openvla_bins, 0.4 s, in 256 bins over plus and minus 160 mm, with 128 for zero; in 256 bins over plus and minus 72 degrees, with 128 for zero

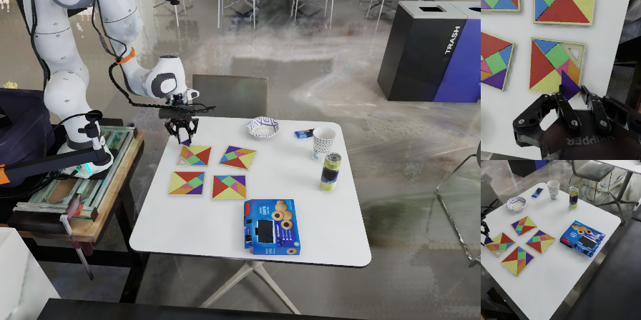R -227 -81 1430, 9 85 52, -100 8 4, 41. Camera 920, 0 -76 -65

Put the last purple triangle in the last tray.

125 174 96 116 90 101 109
